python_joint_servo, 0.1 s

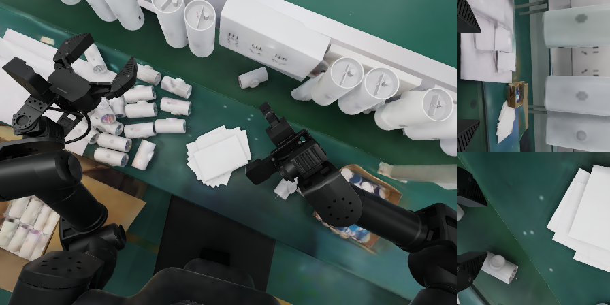R joints -50 -49 77 -128 54 27 74, 451 -60 85, 53 17 -83, 47 76 45, 63. L joints 3 13 34 -144 7 62 -43, 485 342 264, 94 -25 -25, -26 -97 -2, 108. Camera 264 29 764, 7 2 -100, 23 -97 0
right.servo_j([-0.864, -0.850, 1.336, -2.237, 0.940, 0.468, 1.284])
right.gripper.move(0.063)
left.servo_j([0.046, 0.224, 0.594, -2.508, 0.129, 1.085, -0.748])
left.gripper.move(0.108)

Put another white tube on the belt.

right.servo_j([-0.868, -0.897, 1.346, -2.272, 0.950, 0.429, 1.291])
right.gripper.move(0.064)
